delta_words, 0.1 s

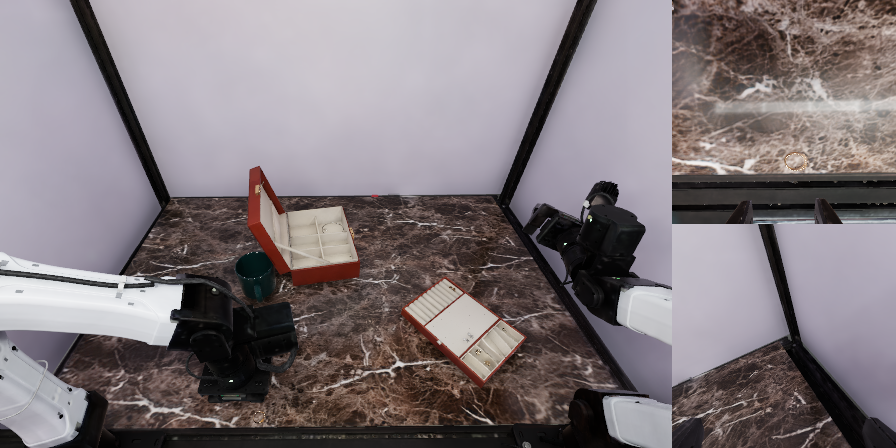R 464 429 523, 31 18 93, 90 25 -35, 96. L -153 579 239, 0 100 5, 100 0 1, 37. Camera 652, 0 65 76, 100 0 0

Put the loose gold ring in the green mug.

L right 9 down 5 near 13 tipnear 3 close 1
